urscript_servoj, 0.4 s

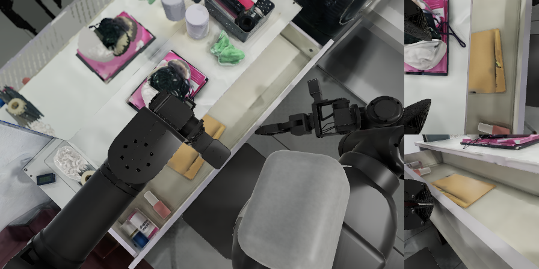R joints 76 -28 -38 -146 -120 38 -12, 187 -197 -46, 57 58 -59, -42 -41 -81, 0. L joints 69 151 85 -116 4 1 -87, 377 -4 128, 17 1 -98, -4 100 0, 92. Camera 227 43 792, 11 -13 -99, -75 -66 0
servoj([1.3319, -0.4801, -0.6549, -2.5517, -2.0877, 0.6609, -0.2116]) # right
rq_move(255) # right
servoj([1.1961, 2.6427, 1.4808, -2.0235, 0.0647, 0.0133, -1.5229]) # left
rq_move(0) # left

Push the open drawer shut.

servoj([1.2410, -0.5528, -0.6154, -2.5274, -2.1437, 0.6056, -0.2833]) # right
